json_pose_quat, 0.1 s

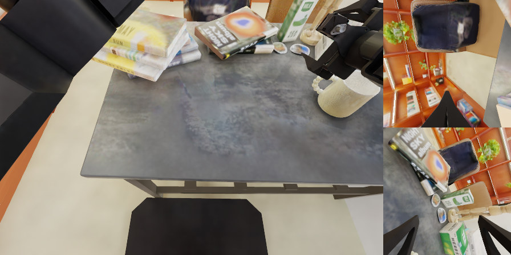R 562 -248 160, 91 20 -35, 40 -41 82, 83. L 828 -10 206, 87 -6 -50, -50 3 -87, 0. Base. Camera 216 26 387, 47 0 -88, 1 -100 0
{"right": {"position": [0.562, -0.248, 0.160], "rotation": [0.235, 0.659, 0.492, 0.519], "gripper": 0.083}, "left": {"position": [0.828, -0.010, 0.206], "rotation": [0.341, -0.589, 0.633, -0.368], "gripper": 0.000}, "base": [0.000, 0.000, 0.000]}

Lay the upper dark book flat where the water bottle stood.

{"right": {"position": [0.577, -0.223, 0.156], "rotation": [0.256, 0.635, 0.505, 0.524], "gripper": 0.084}, "left": {"position": [0.828, -0.010, 0.205]}, "base": [0.000, 0.000, 0.001]}
